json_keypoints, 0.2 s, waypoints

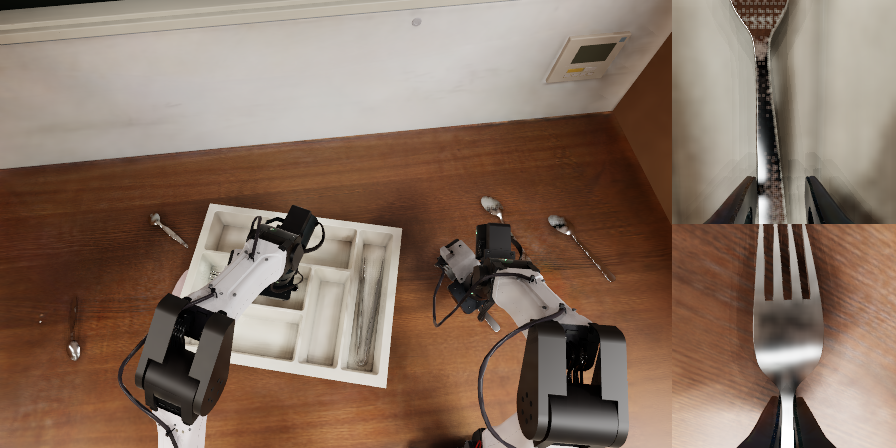R 325 -305 15, 23 -3 -97, 45 -88 13, 7. L 387 98 20, 14 22 -97, 96 -25 9, 25. Camera 59 -16 917, 45 -3 -89, -10 -99 -2
{"right": {"points": [297.7, -301.8, 131.5, 319.1, -293.0, 13.0, 331.3, -317.1, 16.5]}, "left": {"points": [369.6, 72.3, 136.2, 408.5, 92.4, 22.2, 365.0, 103.9, 18.4]}}

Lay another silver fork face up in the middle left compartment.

{"right": {"points": [303.1, -305.1, 156.7, 323.0, -297.6, 38.2, 331.7, -315.5, 40.2]}, "left": {"points": [375.7, 66.5, 168.5, 414.7, 86.5, 54.6, 371.8, 97.9, 50.6]}}
